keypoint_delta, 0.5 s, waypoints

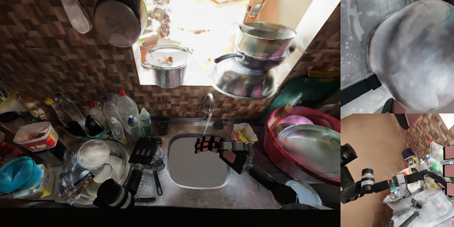R 182 618 338, -50 -60 62, -68 72 16, 86, tips -30 89 164, 1 177 200, -2 203 177, -1 223 148. L -79 794 360, 87 39 31, 48 -47 -74, 90, tips -49 -84 160, 16 -195 197, 12 -220 172, 9 -236 141. Base. Camera 862, -1 75 66, 100 1 0

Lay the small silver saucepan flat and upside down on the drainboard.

R500500500497503501503497499t500500500i500500500r500500500 L500504500498503504502499497t500500501i500500500m501500500 B500500500
